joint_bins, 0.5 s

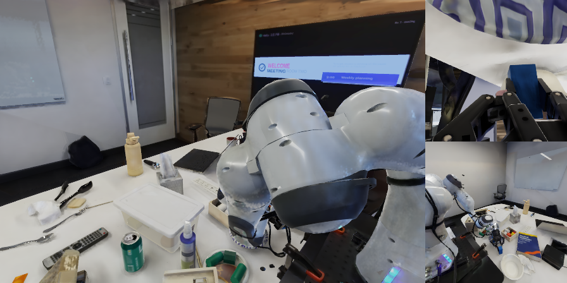R joints 66 76 -43 -132 31 144 118, 326 -149 55, -36 -70 -62, 87 -49 5, 30. Camera 86 558 647, 63 -70 -34, -74 -67 3

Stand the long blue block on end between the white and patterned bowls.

126 130 130 130 128 129 129 0
